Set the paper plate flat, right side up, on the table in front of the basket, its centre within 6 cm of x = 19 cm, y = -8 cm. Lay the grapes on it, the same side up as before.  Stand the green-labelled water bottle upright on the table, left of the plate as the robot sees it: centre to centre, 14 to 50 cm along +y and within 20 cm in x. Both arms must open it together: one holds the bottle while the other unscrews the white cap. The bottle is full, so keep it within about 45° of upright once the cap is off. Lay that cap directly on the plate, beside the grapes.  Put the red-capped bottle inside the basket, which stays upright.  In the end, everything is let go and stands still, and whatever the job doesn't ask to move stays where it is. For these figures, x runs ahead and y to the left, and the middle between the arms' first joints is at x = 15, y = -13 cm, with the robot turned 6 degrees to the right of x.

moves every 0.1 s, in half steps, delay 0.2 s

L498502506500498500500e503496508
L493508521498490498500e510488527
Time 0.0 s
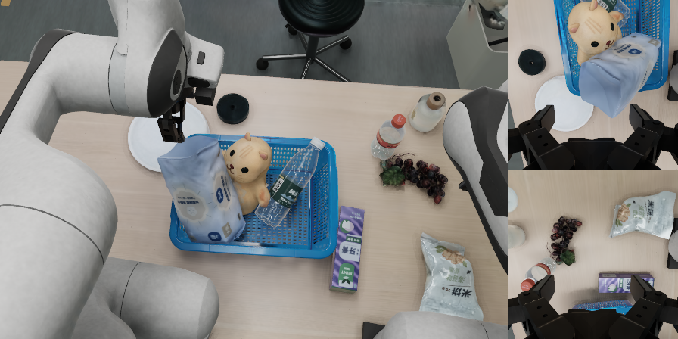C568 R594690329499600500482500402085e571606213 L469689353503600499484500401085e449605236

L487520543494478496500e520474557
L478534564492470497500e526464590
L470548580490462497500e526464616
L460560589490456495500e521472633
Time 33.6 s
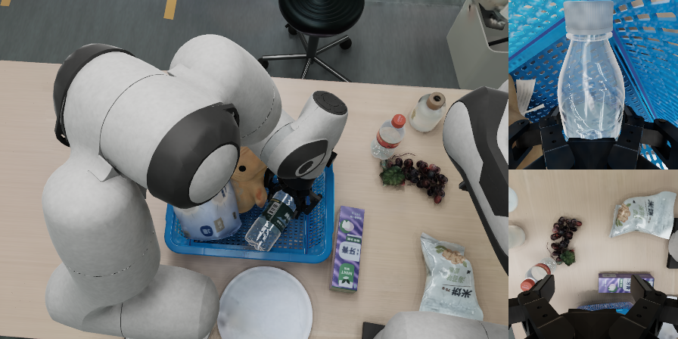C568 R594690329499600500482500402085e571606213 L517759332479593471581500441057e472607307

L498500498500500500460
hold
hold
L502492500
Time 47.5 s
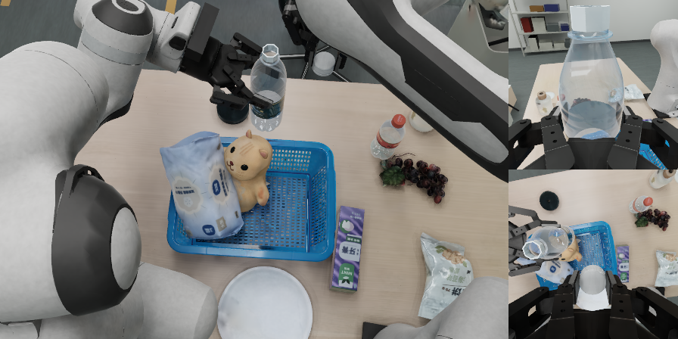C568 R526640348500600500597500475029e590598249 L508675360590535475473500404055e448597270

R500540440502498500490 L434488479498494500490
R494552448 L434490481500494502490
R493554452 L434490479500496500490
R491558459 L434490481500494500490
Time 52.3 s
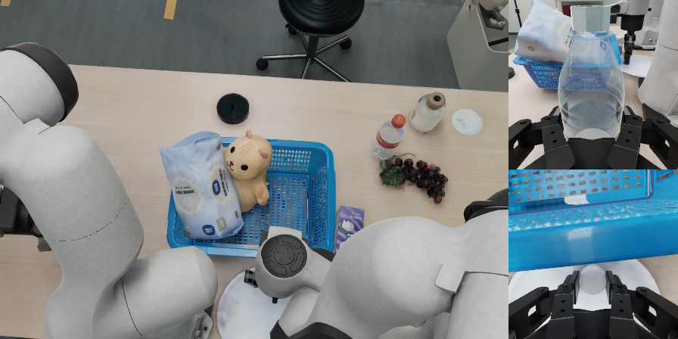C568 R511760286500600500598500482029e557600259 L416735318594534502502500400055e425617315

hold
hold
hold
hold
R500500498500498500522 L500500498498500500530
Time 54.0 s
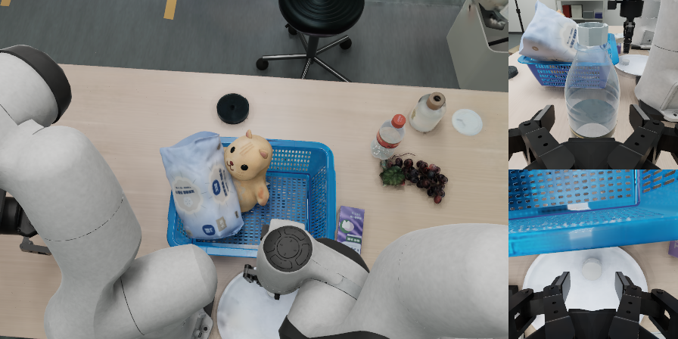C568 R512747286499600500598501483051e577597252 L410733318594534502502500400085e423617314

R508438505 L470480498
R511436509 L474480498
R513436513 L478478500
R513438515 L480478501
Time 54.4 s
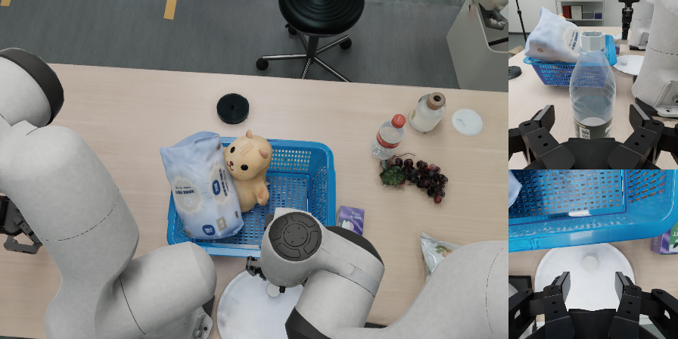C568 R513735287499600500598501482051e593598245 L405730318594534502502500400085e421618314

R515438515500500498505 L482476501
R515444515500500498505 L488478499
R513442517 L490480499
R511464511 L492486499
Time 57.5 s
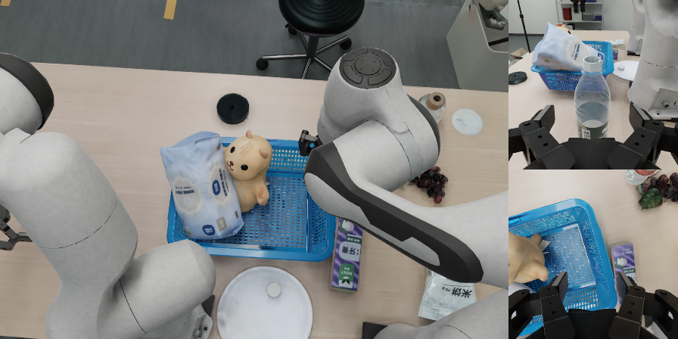C568 R540705337502600501593498465056e588599237 L398720318594534502502500400085e420616310

R609526595498512500500e463496577
R604526579500510502500e477500572
R597524565500508504500e488504563
R581522546500506504500e498504552
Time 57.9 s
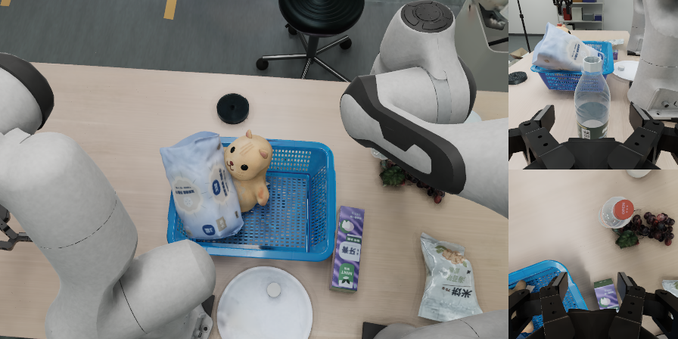C568 R564710358502600500590498456056e579597251 L398720318594534502502500400085e420616310

R561518534498504502500e501504542
R531512520e502504526
R505504510e499502512
R494500502
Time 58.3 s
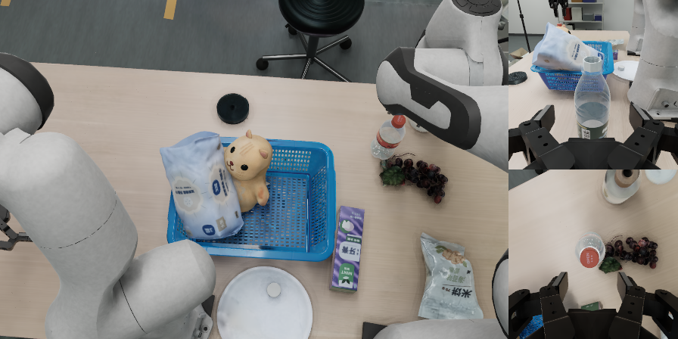C568 R581714367501600500588499452056e578598260 L398720318594534502502500400085e420616310

R496500500
hold
R496502500
R496502500
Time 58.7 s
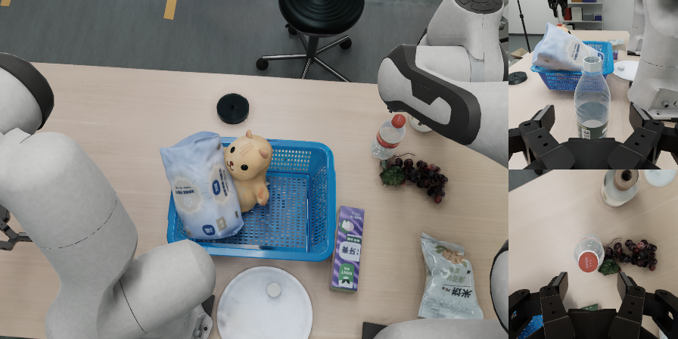C568 R581714368501600500588499452056e578598261 L398720318594534502502500400085e420616310

hold
hold
hold
R501512508
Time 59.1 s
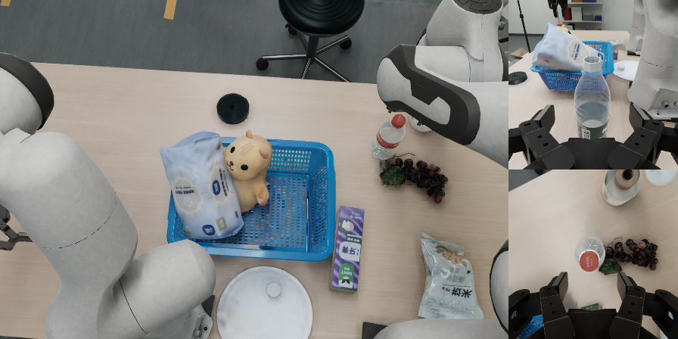C568 R581714368500600500588500452056e578598262 L398720318594534502502500400085e420616310

R501524514
R501532516
R501530512
R501522510
R501516508
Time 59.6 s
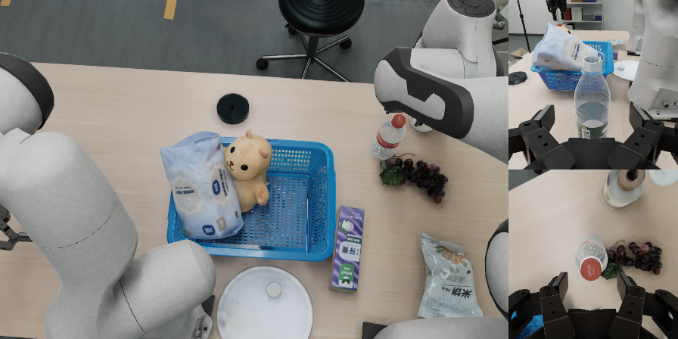C568 R581719370500600499588499452056e578599266 L398720318594534502502500400085e420616310

R500514504
R500514502
R500514500
R500516502
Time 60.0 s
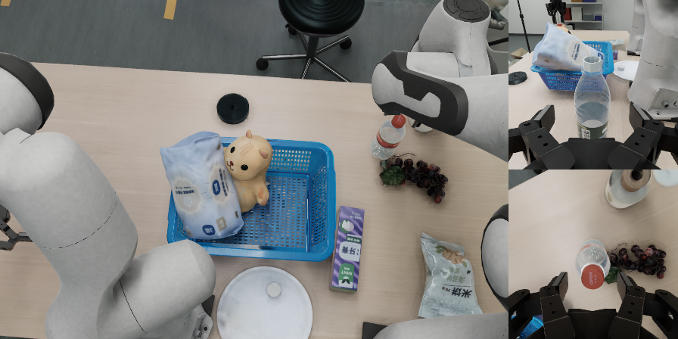C568 R581722371500600499588499452056e578599269 L398720318594534502502500400085e420616310

R500514502
R500510502
R500504500
hold
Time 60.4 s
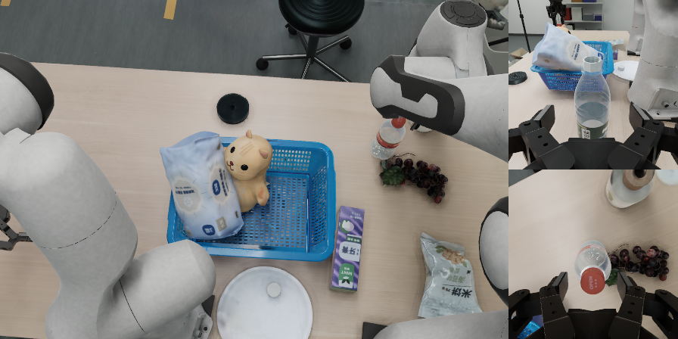C568 R581725371500600499588499452056e578600270 L398720318594534502502500400085e420616310

hold
hold
R500500500502502500460
R500500500502502500460
R500500498500500500460
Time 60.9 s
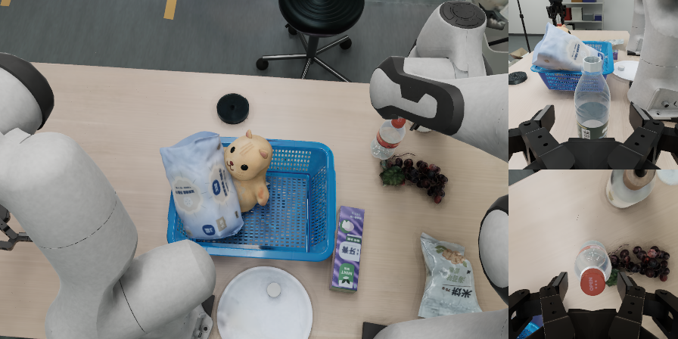C568 R581726371500600500588500452055e578600271 L398720318594534502502500400085e420616310

R500498500500500500460
R502498500500500500465
R502498500500500500473
R500478500500500500473
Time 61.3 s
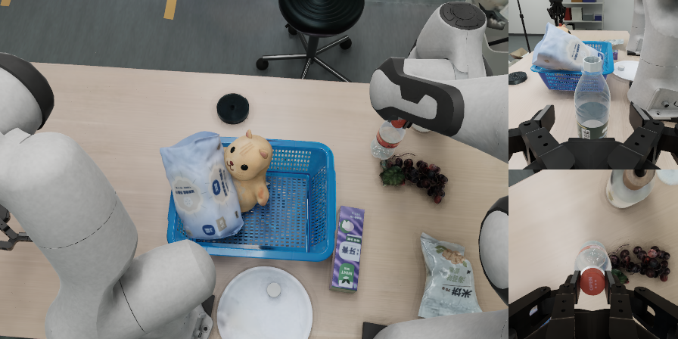C568 R581726371500600500588500452027e578600271 L398720318594534502502500400085e420616310

R500456500500500500473
R500418500
R500400498
R500392500
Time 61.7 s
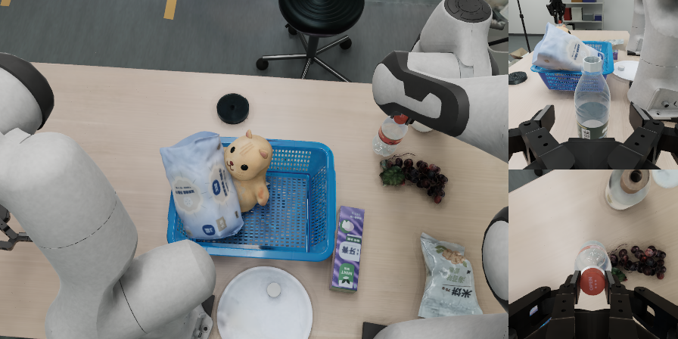C568 R581719371500600500588500452027e578599267 L398720318594534502502500400085e420616310

R500396500
R500444500
R500486500
R500512500
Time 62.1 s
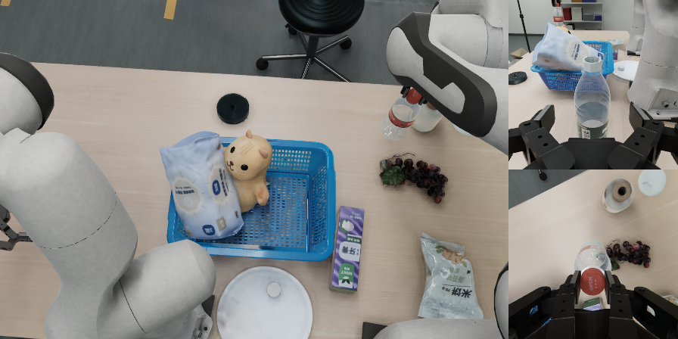C568 R581698371500600501587500452027e578597257 L398720318594534502502500400085e420616310

R500506504
R500496502
R500500500
hold
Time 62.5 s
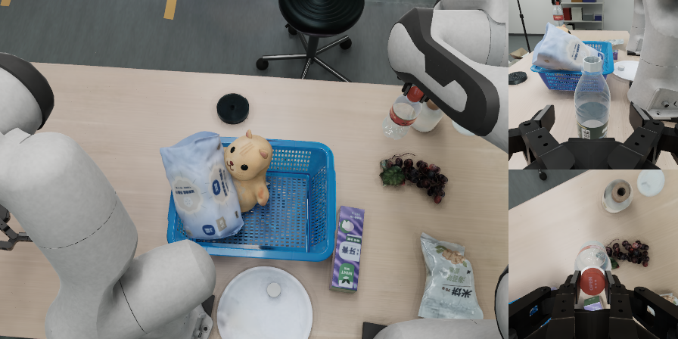C568 R581698371500600500587500452027e578597257 L398720318594534502502500400085e420616310

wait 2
R491492493
R483482487
R468466472500502500490
R459458465500506500490
R451472455500516500490
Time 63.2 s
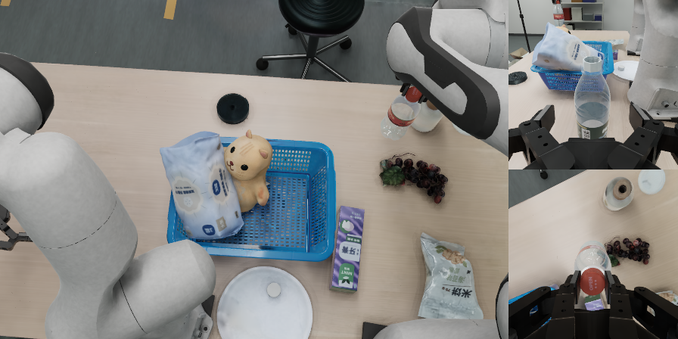C568 R580697370500600500588500452027e578597255 L398720318594534502502500400085e420616310

R449488455500524500490
R447502454500528500490
R447500456500532500490
R447498454500532498490
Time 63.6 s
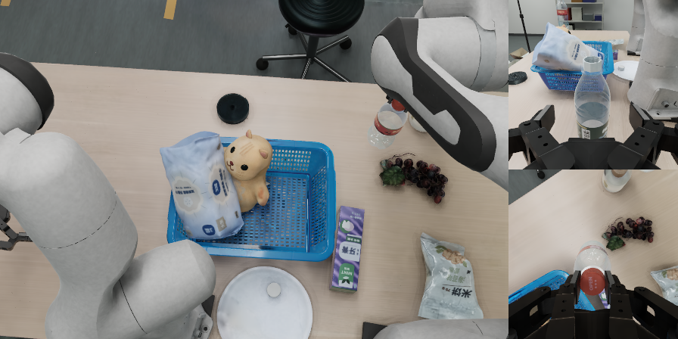C568 R569691361500600500580500440027e576597245 L398720318594534502502500400085e420616310

R447500454500530498490
R447500454500530500490
R449500453500532500490
R449498453500532500490
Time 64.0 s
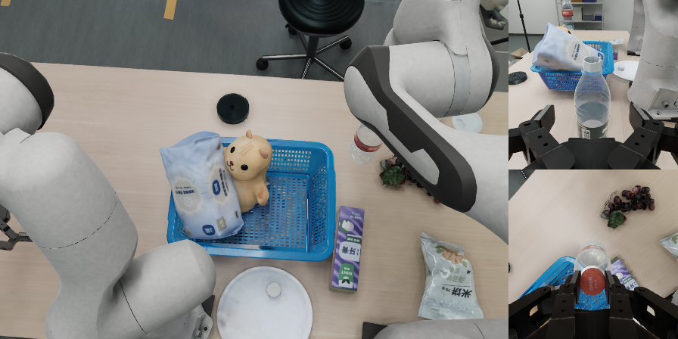C568 R558691351500600500564500424027e575598236 L398720318594534502502500400085e420616310

R445498454502530498490
R447500454500530500490
R447500454500532500490
R449500455500532500490
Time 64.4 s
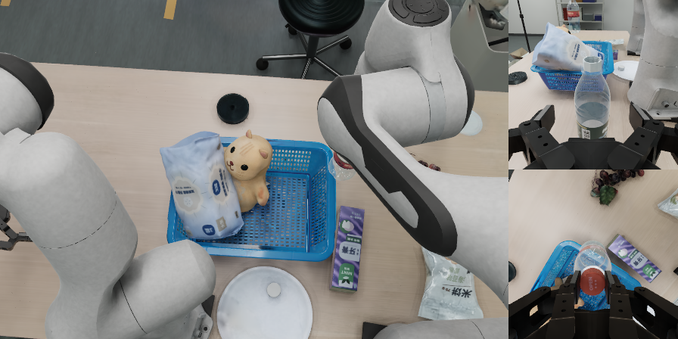C568 R548691343500600500548500412027e573599229 L398720318594534502502500400085e420616310

R449500455502530498490
R447500454500530498490
R447500454500532500490
R447502456500532500490
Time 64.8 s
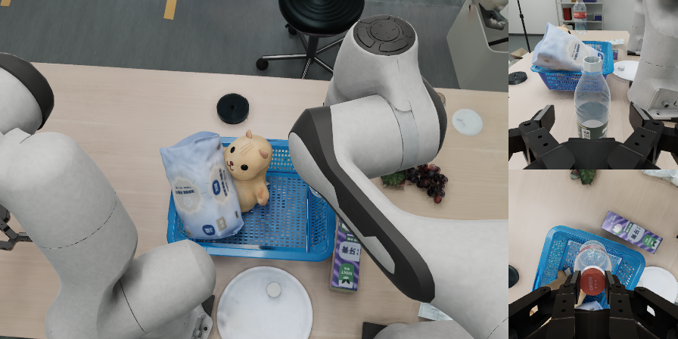C568 R537691334500600500526500403027e572602222 L398720318594534502502500400085e420616310

R449504453500530500490
R457524461500526498490
R464540468500522500490
R481562485502512500490
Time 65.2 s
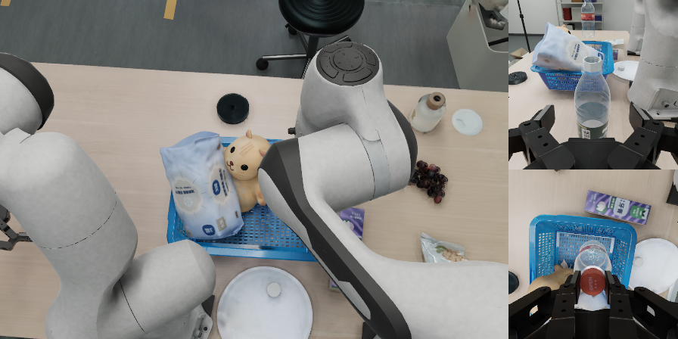C568 R526691325500600500503500400027e571604216 L398720318594534502502500400085e420616310

R492570495
R498572502
R498570502
R498540502
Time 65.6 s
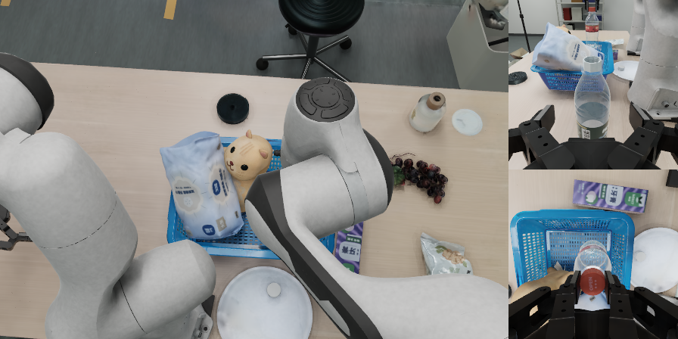C568 R521704320500600500494500400027e569604216 L398720318594534502502500400085e420616310

R498534502
R498534502
R498546502
R500532502
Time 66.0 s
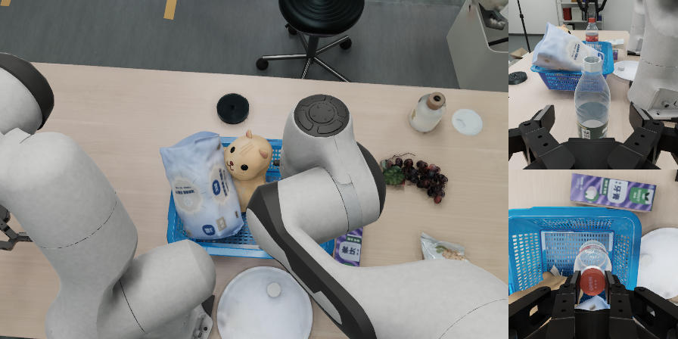C568 R521713320500600500494500400027e568602221 L398720318594534502502500400085e420616310

R498518502
R498516500
R498522500
R498518502
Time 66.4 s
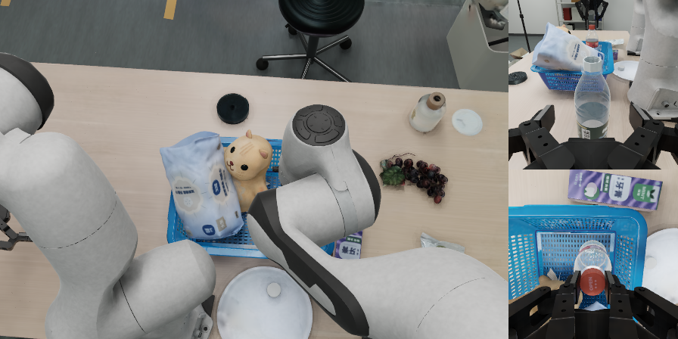C568 R521719320500600500494500400027e567601225 L398720318594534502502500400085e420616310

R498512502
R498514502
R500516502
R500516502
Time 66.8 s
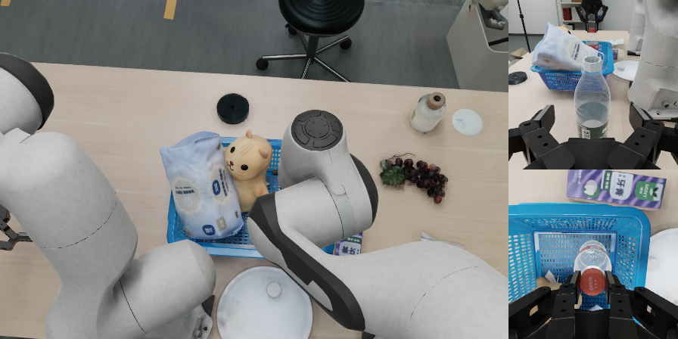C568 R521722320500600500494500400027e567600227 L398720318594534502502500400085e420616310

R500506500
R498502500
hold
hold
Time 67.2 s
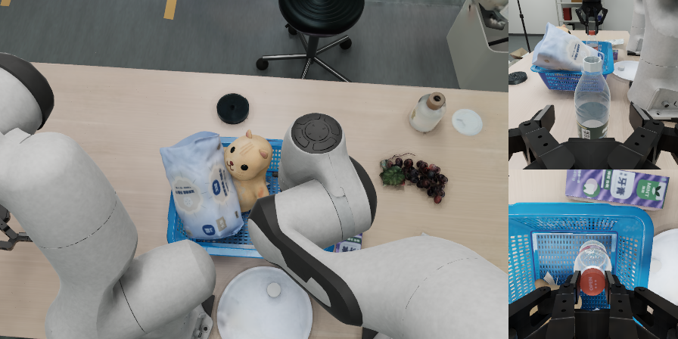C568 R521724320500600500494500400027e566600229 L398720318594534502502500400085e420616310

R498500500500502500529
R498500500500502500529
R500500500500500500529
R500500500500500500520
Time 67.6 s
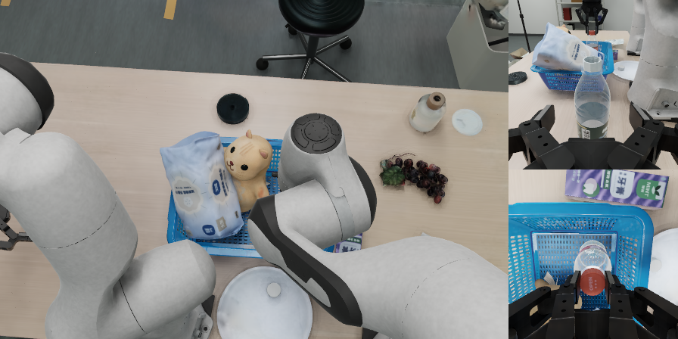C568 R521724320500600500493500400031e566600229 L398720318594534502502500400085e420616310

R500484502500500500518
R500470500500500500510
R502444500500500500518
R502430498500500500512
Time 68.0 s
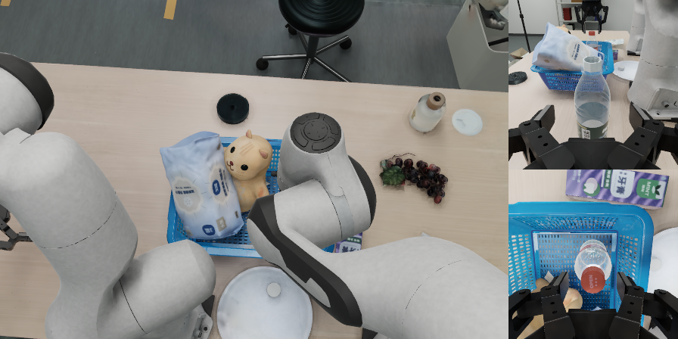C568 R521723321500600500493500400058e566600228 L398720318594534502502500400085e420616310

R502424496498500500523
R502426496498500498515
R504458498498500498512
R502486498500500500506
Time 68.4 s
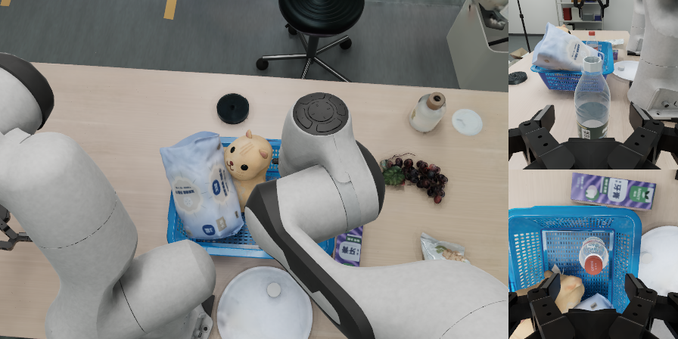C568 R521709321500600500493500400076e568603220 L398720318594534502502500400085e420616310

R504506498
hold
hold
hold
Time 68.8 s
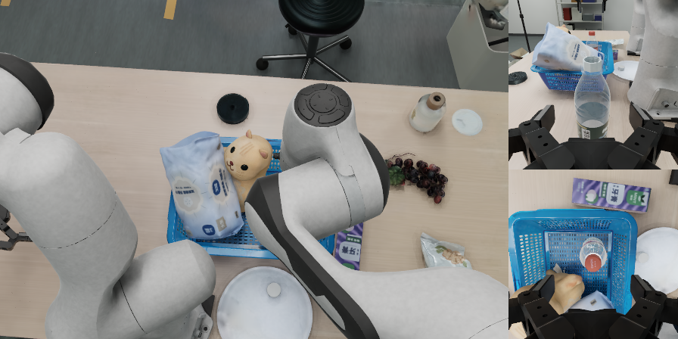C568 R521706320501600500493500400085e569604217 L398720318594534502502500400085e420616310

hold
hold
hold
R505502510e501496510
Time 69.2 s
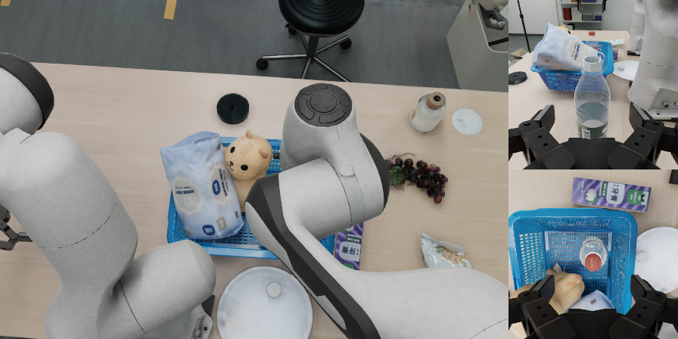C568 R521706320500600500493500400085e569604217 L398720318594534502502500400085e420616310

R522506535500506506500e504488532
R549518571499514510500e509476566
R585534600499520512500e513468599
R616554614499524510500e518470621
R646570612501528508500e527478628
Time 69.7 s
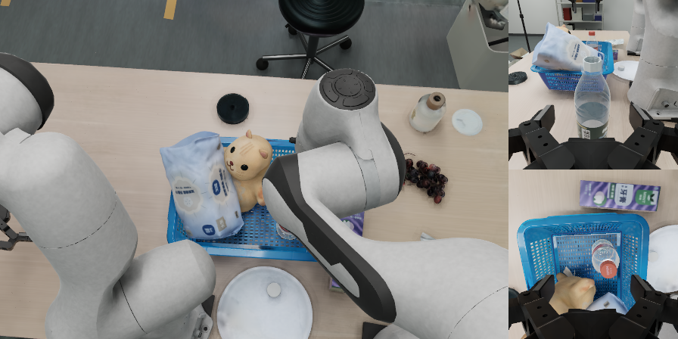C568 R526707327496600500488500401085e570602222 L398720318594534502502500400085e420616310

R675590598500530504500e531488632
R696604575500530498500e533500630
R702608544497528492500e533510622
R692600517497526488500e531516604
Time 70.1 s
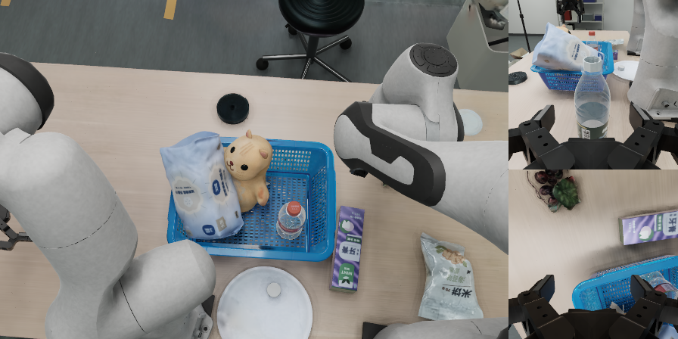C568 R561724350490600501464498407085e576597250 L398720318594534502502500400085e420616310

R668584496497522488500e528518584
R631564485499514488500e522516561
R575536487499508492500e512510535
R524512496e503504512
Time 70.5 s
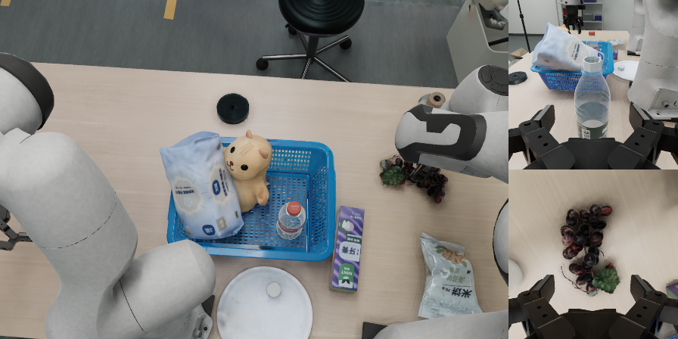C568 R596742352497600500448498414085e582600270 L398720318594534502502500400085e420616310

R498498502
R496498504
hold
hold
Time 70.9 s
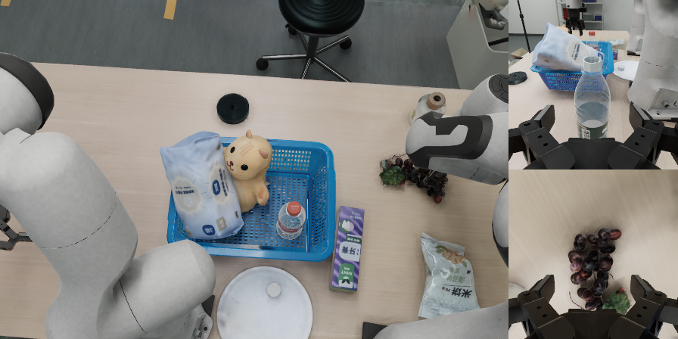C568 R606747351500600500446500416085e583601274 L398720318594534502502500400085e420616310

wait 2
R502514500
R504528502
R504546502
R504548504
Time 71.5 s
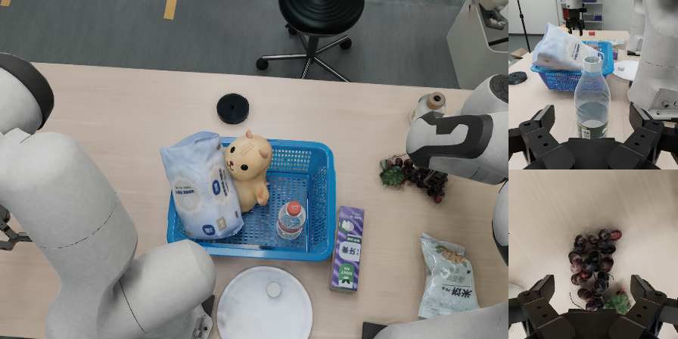C568 R606748351500600500445500416085e583601275 L398720318594534502502500400085e420616310

R502530504
R502522504
R500520502
R500526502
